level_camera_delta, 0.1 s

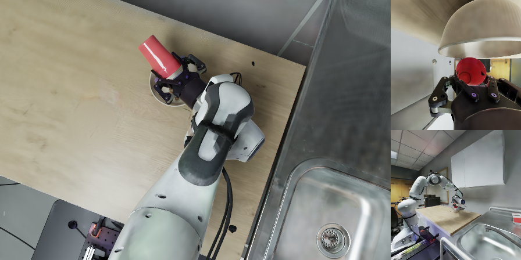R -84 748 281, -65 30 70, -73 0 -68, 70. Camera 869, 0 99 13, 100 0 0

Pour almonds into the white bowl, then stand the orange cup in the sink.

R499499500500498501460
